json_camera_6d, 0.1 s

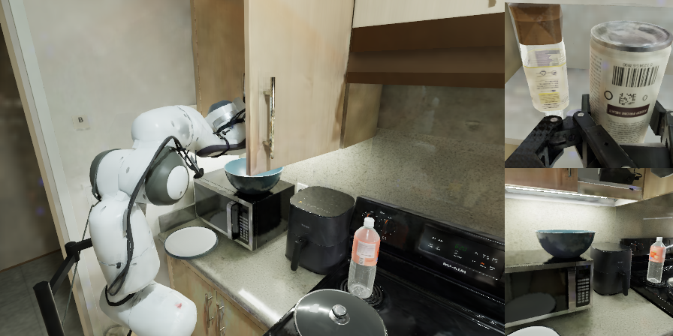R 82 -265 1111, 77 -44 45, -60 -27 76, 54. Camera 858, 0 -94 -33
{"arm": {"position": [0.082, -0.265, 1.111], "rotation": [0.211, 0.855, 0.473, -0.597, -0.271, 0.755], "gripper": 0.054}}

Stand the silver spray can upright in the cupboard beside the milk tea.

{"arm": {"position": [0.081, -0.264, 1.119], "rotation": [0.210, 0.859, 0.468, -0.603, -0.263, 0.753], "gripper": 0.014}}
